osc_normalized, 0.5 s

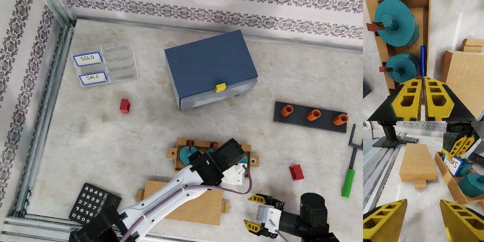R 162 -125 51, 14 86 -48, 99 -12 8, 58. L 262 6 72, 8 -14 -99, -100 -4 -7, 1. Camera 188 83 946, 24 3 -97, 13 -99 0

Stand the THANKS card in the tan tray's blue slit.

[0.000, 0.000, 0.000, 0.000, 0.000, 0.000, -0.23, -0.003, 0.002, -0.004, 0.000, 0.000, 0.000, 1.00]
